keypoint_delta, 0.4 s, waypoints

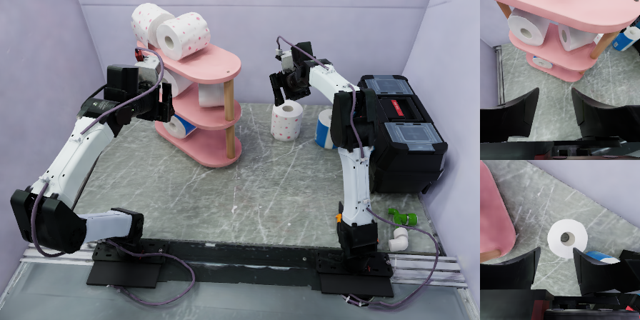R 155 709 1046, -30 69 66, 90 -3 43, 64. L -218 578 810, 28 40 87, 95 0 -31, 63. Camera 884, 0 69 72, 100 0 0

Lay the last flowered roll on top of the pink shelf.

R498501500494502494500503501 L498503496502507497493507498
